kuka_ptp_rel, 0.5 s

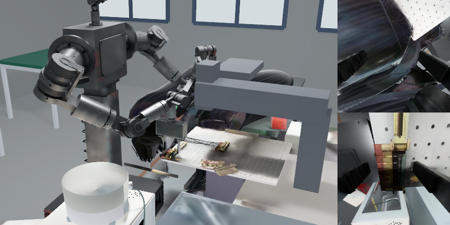R joints 144 -104 -133 -50 23 105 -24, 334 25 28, 0 0 -100, 99 -14 0, 77. L joints 49 59 -76 -110 -44 143 -1, 419 537 183, 0 0 -100, -69 -72 0, 96. Camera 933 -1679 899, -32 88 -34, 94 34 0

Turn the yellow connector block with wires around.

R: PTP_REL {A1 -0.22, A2 -0.09, A3 -0.19, A4 1.34, A5 -0.06, A6 -1.18, A7 -0.31}
R: GRIP(39.9)
